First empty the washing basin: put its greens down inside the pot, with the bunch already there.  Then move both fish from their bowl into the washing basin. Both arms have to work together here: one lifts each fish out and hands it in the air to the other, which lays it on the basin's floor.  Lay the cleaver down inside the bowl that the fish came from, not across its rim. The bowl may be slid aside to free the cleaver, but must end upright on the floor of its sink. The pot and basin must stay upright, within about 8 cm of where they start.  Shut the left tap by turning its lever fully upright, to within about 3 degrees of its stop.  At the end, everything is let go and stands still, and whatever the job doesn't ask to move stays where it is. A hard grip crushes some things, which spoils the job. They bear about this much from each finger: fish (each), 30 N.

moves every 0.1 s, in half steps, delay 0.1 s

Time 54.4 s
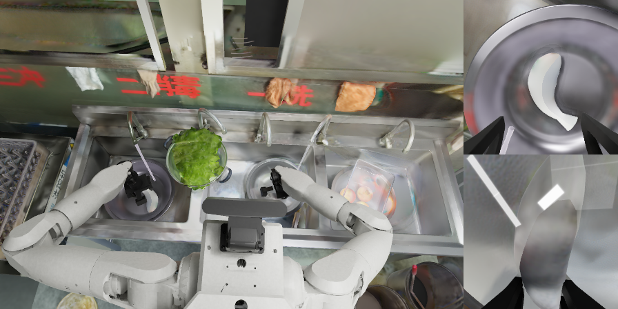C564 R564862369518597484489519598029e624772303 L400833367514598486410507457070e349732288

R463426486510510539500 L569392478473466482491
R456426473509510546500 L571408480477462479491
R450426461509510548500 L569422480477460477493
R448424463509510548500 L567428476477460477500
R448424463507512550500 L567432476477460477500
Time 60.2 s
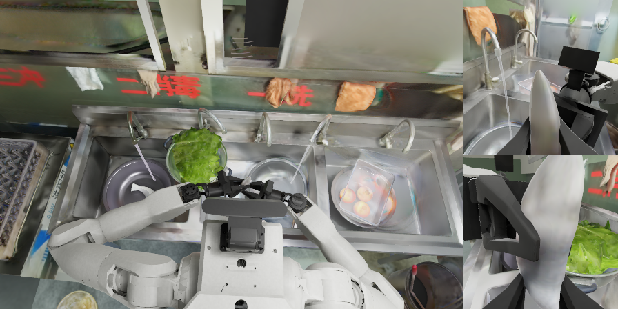C564 R509779351405500531531501595027e623786246 L516767352598500518518490402020e365762294

L500500500500500500495
L500500500500500500506
hold
hold
hold
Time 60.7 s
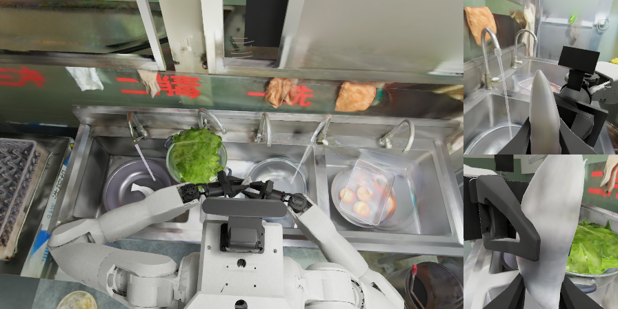C564 R509779351405500531531501595027e623786246 L516767352598500518518490402020e365762294

R500500500500500500526
R500500500500500500526
R500500504500502500516
R502504506
R502504504
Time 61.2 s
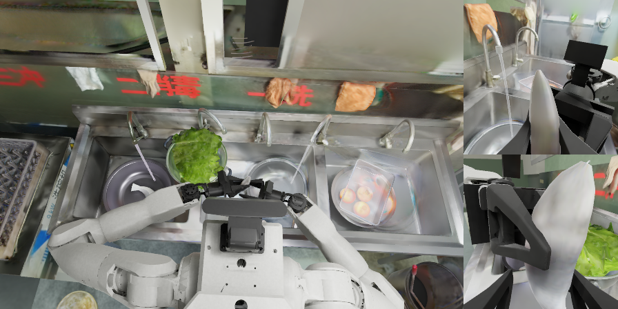C564 R508778350404499529529501596052e623786246 L516768353598501518518490402020e364761294

R502504502
hold
R518502497 L482500497
R535502490 L464500494
R559508484498502496500 L433504490
R541510488 L440504494500500504500
R543514483496500494500 L431506492500500508500
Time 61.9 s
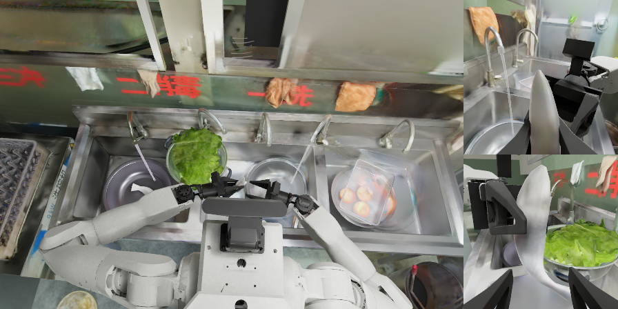C564 R516779350405501532532501595052e627782242 L508769351598501518518491402020e360756291

R529508488 L448502495
R524522501491504488500 L438498494501504510500
R510520503491502488500 L432504500501504514500
R513526509489504483500 L416506501501504518500
R510516507493504488500 L424504503501504516500
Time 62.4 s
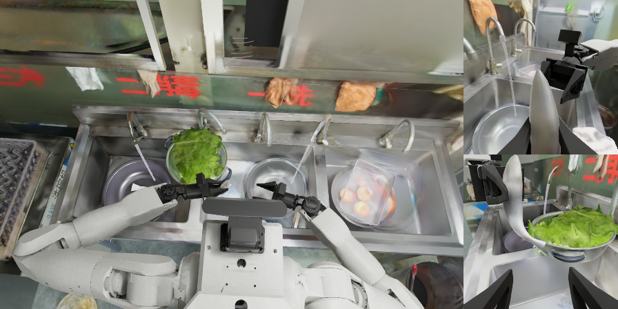C564 R522783349406508533533505594052e632777240 L494769350599508515516492402020e351740285

R511532519485508479500 L416504501501506520500
R505526516487506483500 L426504504501506518500
R507534522484508475500 L414504507501506522500
R507522516491506483500 L426502506501504520500
R509534523485508477496 L410506507501506524500
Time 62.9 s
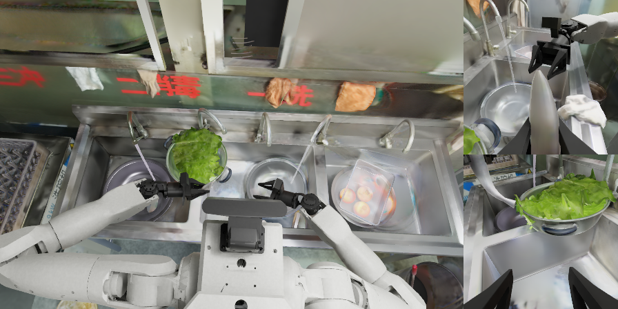C564 R524792353412530536541511590052e634776244 L474770348597524508509494401020e345720278

R507524518489506483500 L428504506501506518500
R510534525484508475500 L410504509501506524500
R507524520489506483500e489514521 L430502508501504518500
R510536529484508475500e484520537 L406512510504506526500
R514558537478510465500 L374524509504510534500
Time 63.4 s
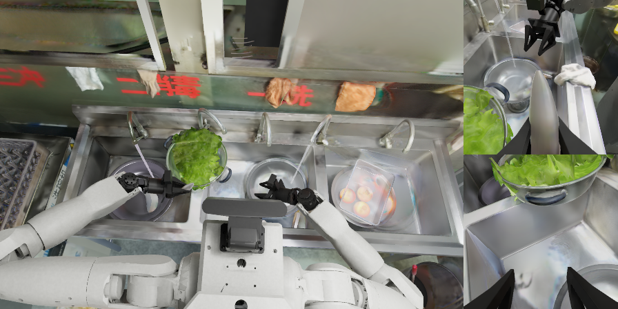C564 R527801356422552535549515586049e633777252 L456772349592540501503496400019e343704273

R525586551479500455500 L357542515506514542500e501424488
R536592566487490455500 L355552527509512544500e504442498
R550608573493476452500e518468629 L359578524509518548500e503476510
R559628575495464448500e518458641 L361604514505520552500
R573644582499452444500e515452651 L375604517503514546500
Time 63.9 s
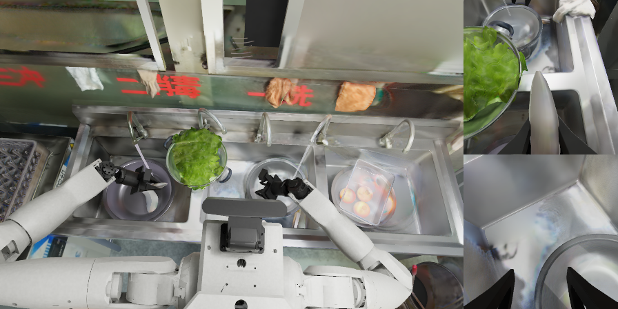C564 R529818363436573526548512587049e631779265 L426783354573568494489504401019e343695272

R588662593502442440500e503452660 L393594524504514540500
R596678600504436436500e488458665 L401590526508516540500
R604692606504430432500e472466668 L399590528510516541500
R592700601504434436500e453486655 L405594526510518541500
R580706593503440442500e438502640 L407600528511520543500
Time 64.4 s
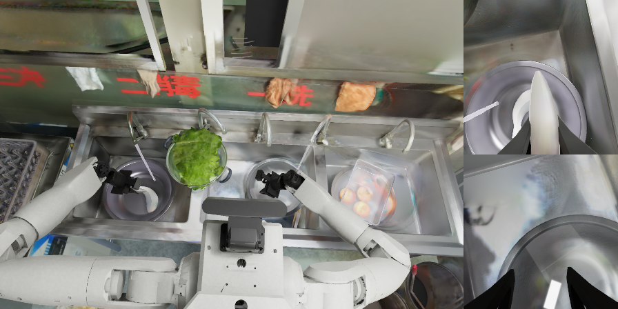C564 R536838371450586513530503595049e631776282 L397808359540591491472503404019e343705275

R545692575501452454500e423520615 L433602522512522541500
R517674557500466466500e417534587 L451598521516524541500
R488614541501482482500e429534556 L465592520516522537500
R461550522502494496500 L477588519516522533500
R450512507 L491594513511516521500
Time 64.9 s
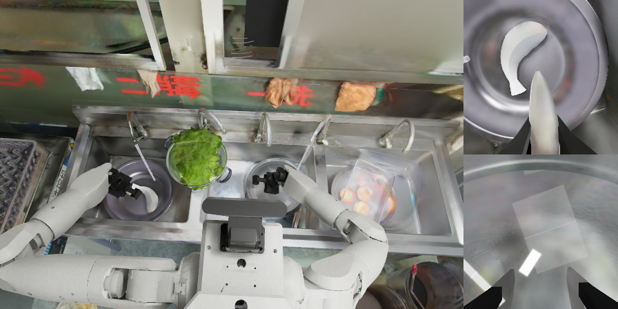C564 R541871382470595504507498600049e619780298 L380831366501600501451501413019e345723278

R460504502 L494598506507508512500
R462500506 L498576500
R458500506 L500552502e516552495
R444500507 L498524502e510530493
R428498508 L496508502
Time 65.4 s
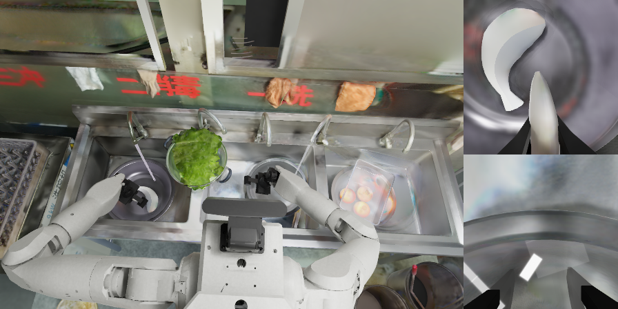C564 R532872382469595504507498600049e612784301 L380851366494600504446500416019e349738278

R416494507 L494500500
R416494509 L494498500
R420496507 L494498502
R424498509 L494498502
R436498508 L494498502
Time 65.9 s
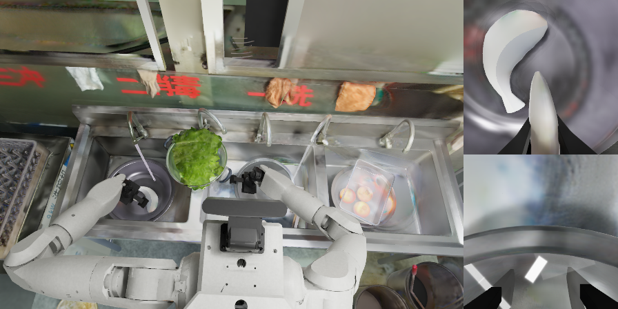C564 R512872383468595504507498600049e601788305 L380851365494600504446500416019e350740278

R446498505 L496498502
R470500502 L496498502
R490502501
hold
hold
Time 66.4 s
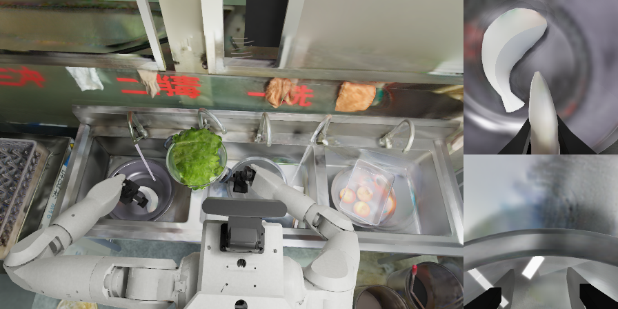C564 R505871384468595504506498600049e595789308 L380851366493600504446500416019e350740278

hold
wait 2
R516488501 L498514498
R532478498 L496530496
R550456491500492500500 L494558492
R579446487498484496500 L499580490
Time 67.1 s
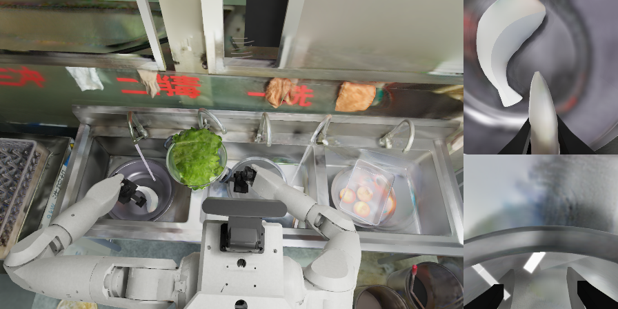C564 R506869383468595504505498600049e598787308 L376853367491599506446500416019e350741278

R595434484497470490495 L505582488
R593428480499458488495 L507576484
R585426477499450490500 L506558492
R585430475501448490500 L506544498
R587440473501448490500 L508536500
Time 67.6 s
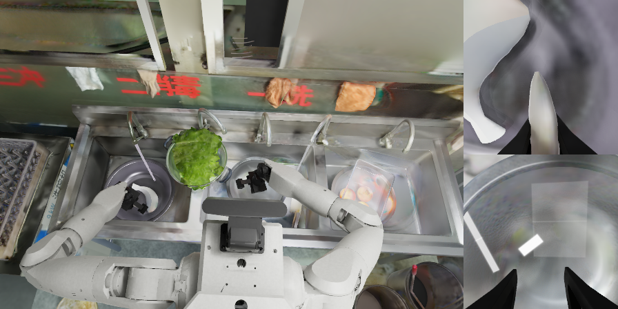C564 R529853374478597491467502594044e618773310 L375872363492600504446499416019e355752278

R584448469501448490500 L508532504
R580458467502448492500e553454483 L508520502500500500531
R576464463500446494500e551460475 L510508499500500498531
R582474457498448494500 L508502500500500498519
R588480457498448492500 L508502500
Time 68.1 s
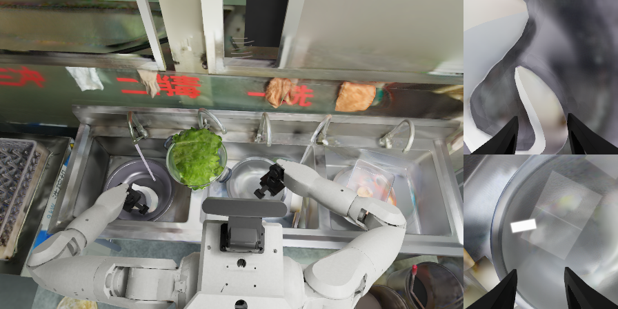C564 R546844366489598484430504571044e631761307 L374875364492600504446499416048e357755278

R602486456498448492500 L508504500
R608490458498448492500 L508504500
R604496460496456492500 L506502500
R592500462496462492500 L506502500
R564516472498474496500 L504502500
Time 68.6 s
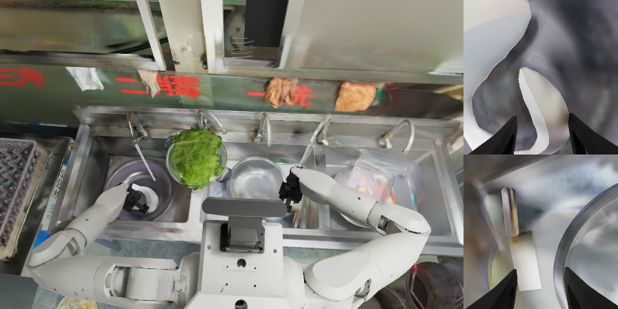C564 R572844354506598480406512531044e642751299 L375875364492600505446500416049e357755278

R541532480498484498500e508506473
R519540485498492498500e497518482
R505548478
R493528488
R494510492
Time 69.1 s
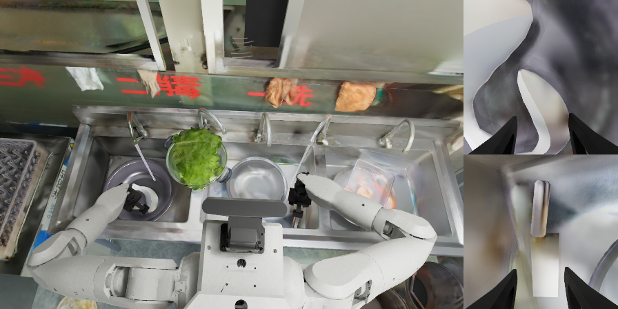C564 R579850352509598480404514524044e645751294 L375875364492600505446500416049e357755278

R496500498
hold
hold
R502514494498504496500 L500482500
R505530488498508492500 L500462500
R507556480495512484500 L498428498
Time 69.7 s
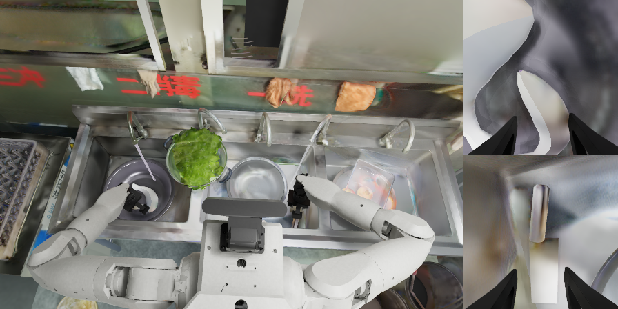C564 R579853351510597479404515525044e644753294 L376874364493600504446500416049e356754278

R510572471493516478500 L484400503498500500500
R506572470491514483500 L469398514493498490479
R503562476493510488500 L463412518489496479479
R503548488498506492500 L461424526488486469469
R504540494 L462432530488478465481
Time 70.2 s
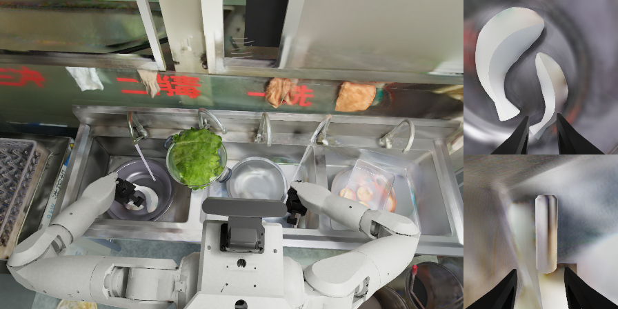C564 R582868346520594473411529534044e638760296 L376853366507600498448502414021e350742279

R500536494 L468446532494470464492
R500538492 L476458533498464466500
R500538492 L484468529500460466500
R498534494 L487474525500458468500
R498520496498500498460e490518495 L489478519500460470500
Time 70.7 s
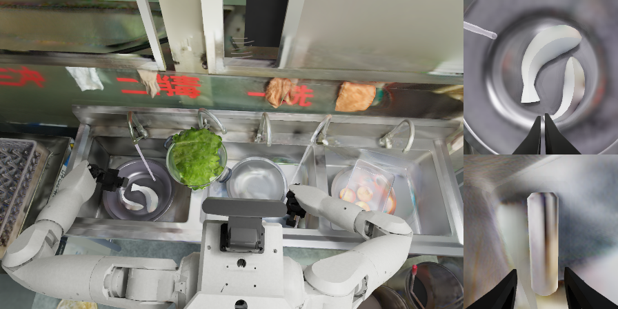C564 R583877346522594473412531535044e635764297 L373838378543590505483514402004e349738280

R496508496498500500460e494512492 L487480517498460470500
R496504492498500500471 L487478519498458468500
R500500496500500500474 L485476523498458468500
R498502496500500500474 L487474525500458470500
R500502494500500500474 L487476523500458470500
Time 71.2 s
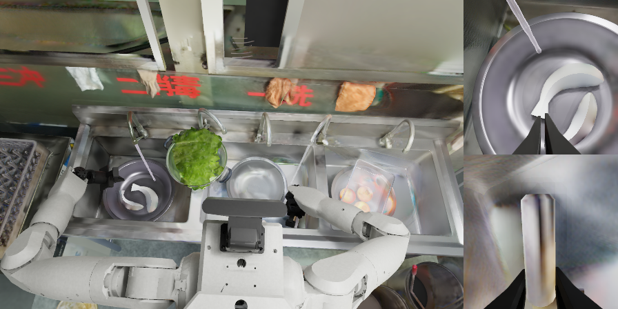C564 R583878345522593472412531535026e634766296 L372832384563573525524513404004e349738278

R500502496 L489476523500460468500e501508480
L488472527500460468500e501510482
L493460543504460466500
L499456550508462465500
L504446566514468469500
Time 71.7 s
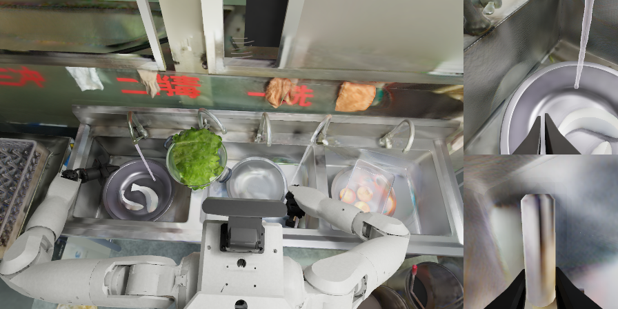C564 R583878345522594472412531535026e634766296 L370820396569550552558504419004e349739275

L506440572516474473500
L518460565513484481500
L526478561509490487500
L531500546504496496500
L532510536
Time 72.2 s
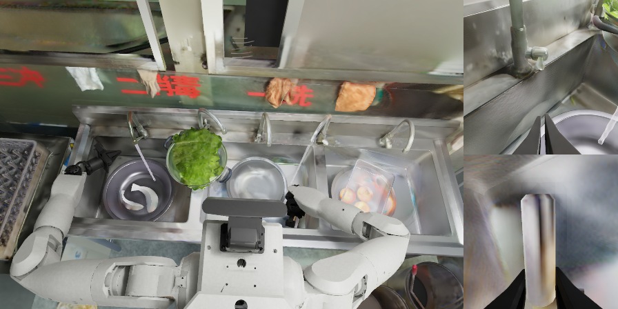C564 R583878345522594473412531535026e634766296 L374811410567534566570502428004e352746277

L517510517e514528507
L502502508e508516500
hold
L496506496
L496506496
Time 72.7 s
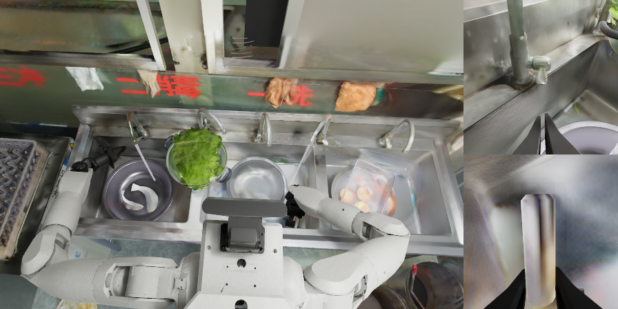C564 R583878345522594473412531535026e634766296 L378812414567533566570502429004e355752279

L496504496
L498502498
hold
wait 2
R498484500 L511508509
R498466500 L523514521
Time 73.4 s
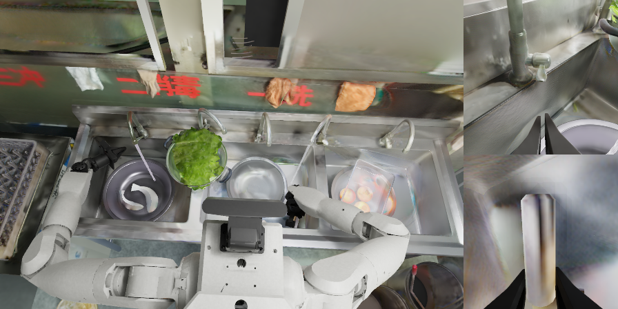C564 R582878345522594473412531535026e634766296 L377813414567534566570502428004e356753279

R494444504500496504490 L534518538
R501428510500496504490 L553524547
R506422530507490512490 L553522545
R501424544511484519490 L547514541
R489428543513492517490 L528492528
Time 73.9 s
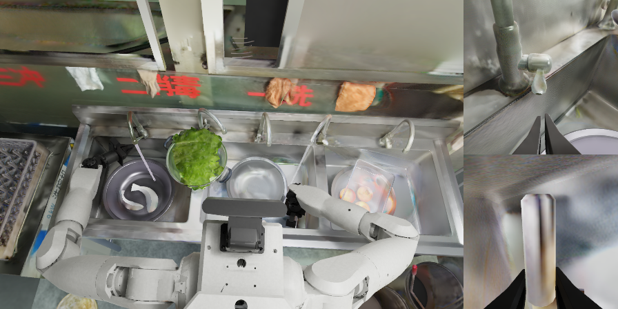C564 R578867345515596474407522530026e638761294 L386819421567535565569502428004e361760284

R480432541513502509490 L515476517
R466440538512518499490 L506468508
R458448537510530491490 L502462508
R452456533509536483490 L506464508
R438460532509540481490e462534532 L511468509
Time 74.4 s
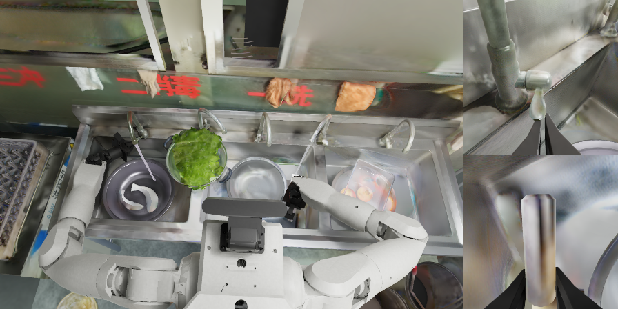C564 R574854352512598482412519544026e640757295 L389816424567536565570502428004e362760286

R434460528509542481490e456534539 L515468513
R435464526509542481490 L519470515
R437466524507540482490 L523474519
R434466530505540484490 L525474521
R416474543502536492490e438510574 L523478521
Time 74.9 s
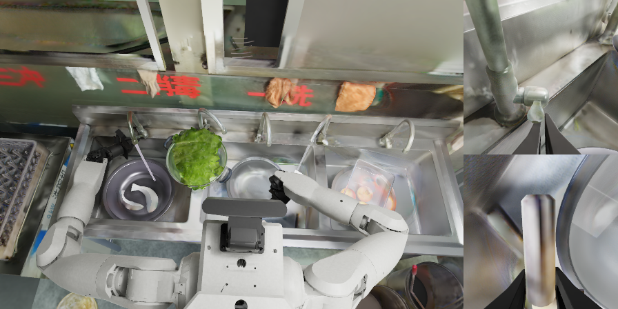C564 R560847356523595481440529574026e630765304 L392812426566536565570501428004e361759287

R401482554498532500490e429506582 L517482521
R386490565493520512490 L517488519e513516509
R376506563487510523490 L517490521e515518509
R387516549485504525490 L517492519
R402518536485502523490e429508550 L517494517
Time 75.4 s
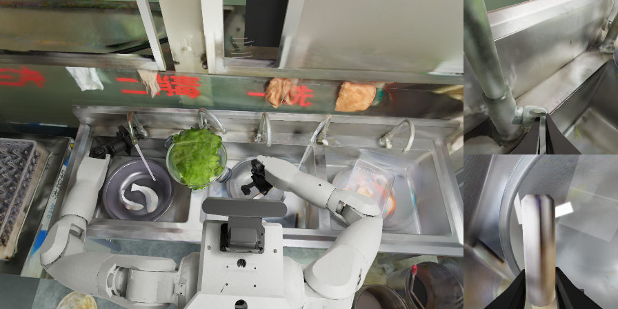C564 R533848371509595471454529584026e612770319 L396809429567536565570501428005e363761289

R431512518487500515490e452494543 L511492511
R459500520492498506490 L506494508
R477486525 L502496506
R491484519 L502496506
R498488506 L504494506
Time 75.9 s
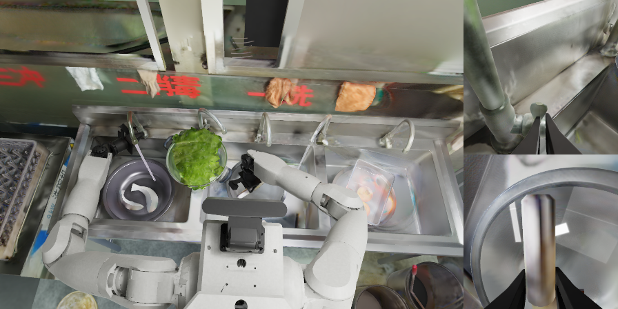C564 R522852372501594465451531582026e602772325 L397809430567536566570501428005e363762290

R500490504 L502496504
R500488504
R500488504
R500490504
R498492504
R498496502
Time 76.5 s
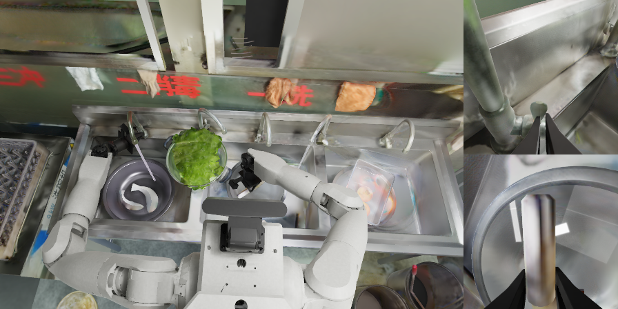C564 R522851373501594465451531582026e602772326 L397809430567536565570501428005e363762290

hold
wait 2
R502514498 L502500502
R506530498 L504500504
R508550496 L506500506
R508564492e490508499 L507498510
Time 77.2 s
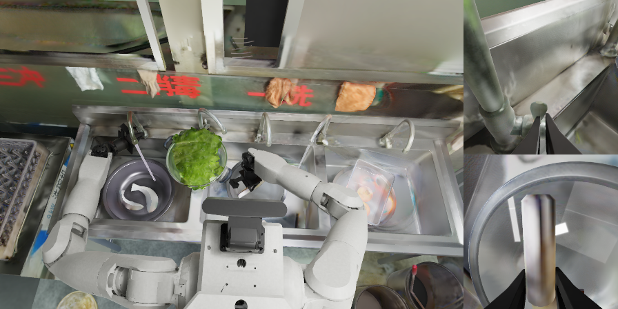C564 R523852375501594465451530582026e601772326 L397809430567536565569501428005e364762290

R505558488e490504503 L507496510
R499544488 L505496510
R494530500 L505494510
R494528506 L505496510
R496534498 L505496510
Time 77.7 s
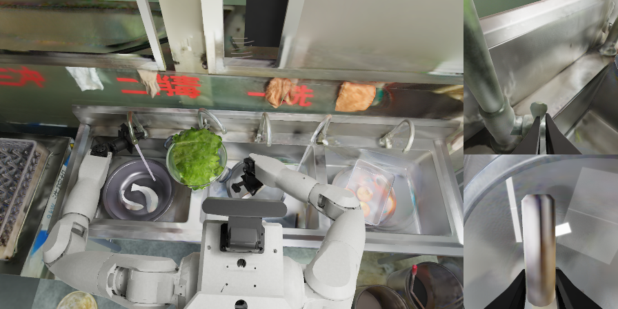C564 R525864373501593464452532582026e599774325 L397809430567536564569502427005e364762290

R498534494 L505494510
R498524494498500500535 L505496510
R500514494498500500535 L505496510
R502510496500500500529 L505494510
R500508498502500500509 L505496510
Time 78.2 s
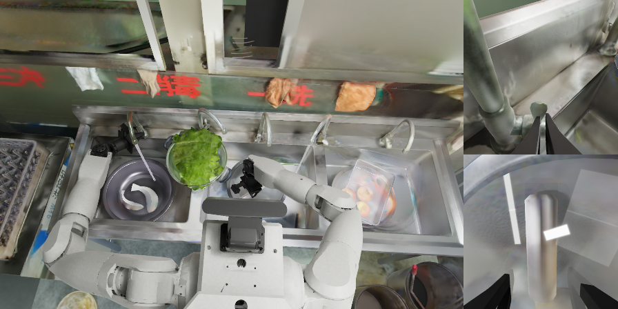C564 R524868373500593464452532581058e597776325 L397809430567536564569502427005e364762290

R502508496 L505496510
R504508496 L505496510
R502506496 L505496510
R500504498 L505494510
L505494510
L505496510
L505496510
L505496510
L505496510
L505494510
L505496510
L505496510
L505496510
L505496510
L505494510
L505496510
R500482500 L492498498
R500464500 L481498487
R502436498 L461502458
R506412500502498498500 L444500433496500502500
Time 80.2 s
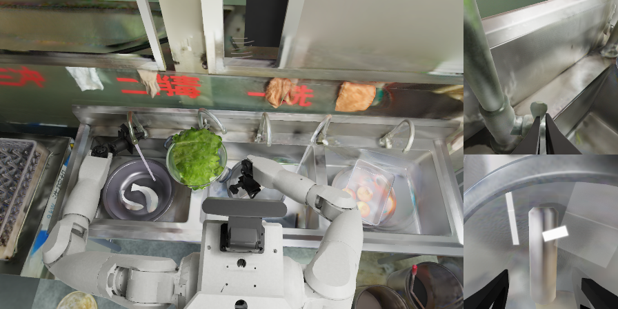C564 R521863371500593464449531580058e599773326 L397808429567533567570501429005e362759288

R524400501510488491500 L439500417491504511500
R520436503510488493500e535450522 L456500429489504513500
R520434497512484491500e537444524 L466494432491506511500
R520460497508490492500 L476490437490506509500
R521432485513480489500 L476490437490506509500
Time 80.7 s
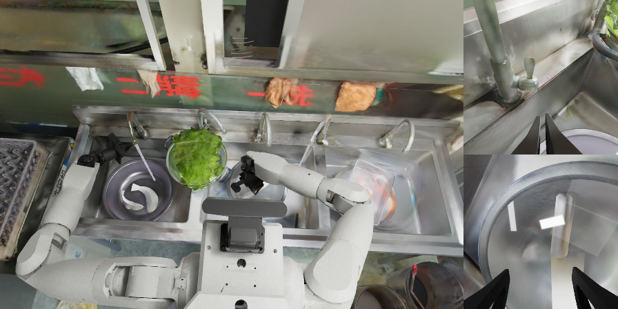C564 R525845370509595471443529577058e607763329 L387805414566541563569501428005e352746278

R521454491511486489500 L479498443490506509500e472434474
R527428482515478487500 L477498447492504508500e475432479
R522452499514486491500 L483498449492504506500
R519438489512482491500e527450514 L489502445490506507500
R527434490517478487500e527444514 L483504449488506509500
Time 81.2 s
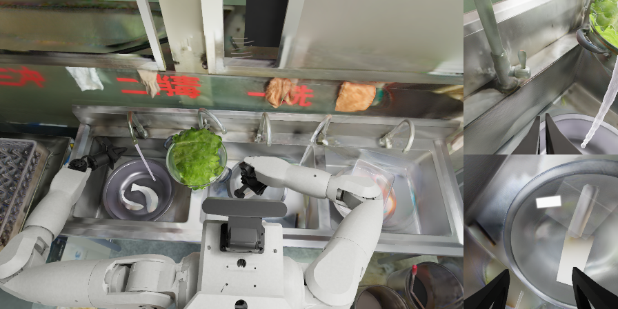C564 R529833367521596483434526570058e613755331 L382801405564546561568502427005e347732274

R525436484515478487500 L490504469492504506500
R516450493510486491500 L497500486496504504500
R510476503506494496500 L502498496
R506492500 L504502494
R506500498 L502502494
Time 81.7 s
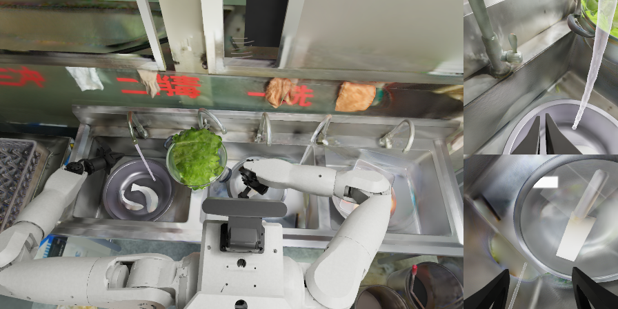C564 R533822365528596496427525564058e617747333 L380802400563551558567502426005e344720275

R504502498 L502502496
hold
hold
hold
hold
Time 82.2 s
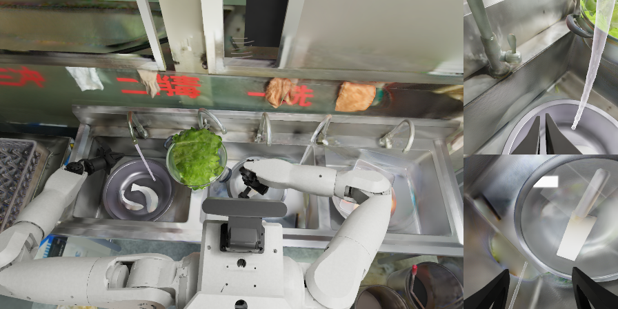C564 R533822365529596496427525564058e617747333 L381802400564550558567501426005e344720275

L500500498500500500540
L500500498500500500540
L500500500500500500540
L500500500500500500540
L500498500500500500538
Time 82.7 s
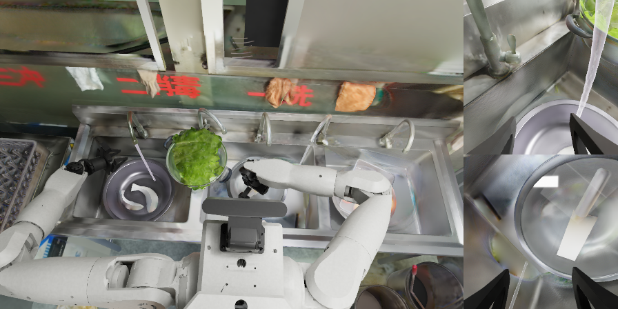C564 R533823365529596496427525564058e617747333 L381802400564550558567501425059e344720275

L500500500500500500522
L500500500500500500507
hold
hold
hold
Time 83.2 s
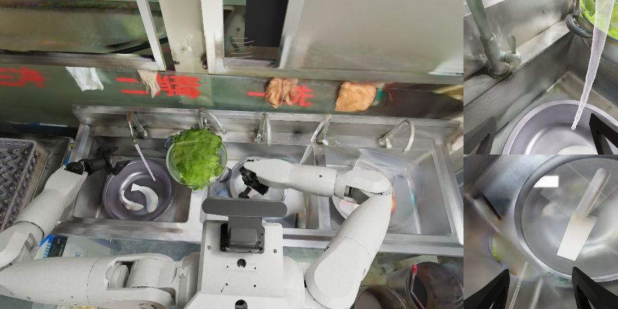C564 R533823365529596496427525564058e617747333 L381802400564550558567501425089e344720275

hold
hold
hold
hold
hold
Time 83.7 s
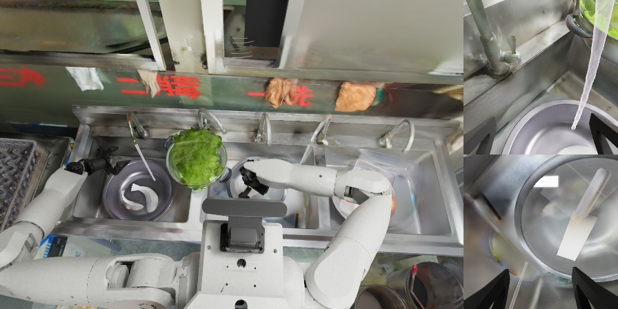C564 R533823365529596496427525564058e617747333 L381802400564550558567501425089e344720275

hold
hold
hold
hold
hold
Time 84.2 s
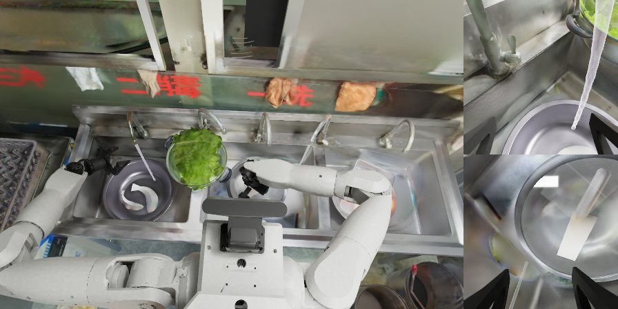C564 R533823365529596496427525564058e617747333 L381802400564550558567501425089e344720275

done
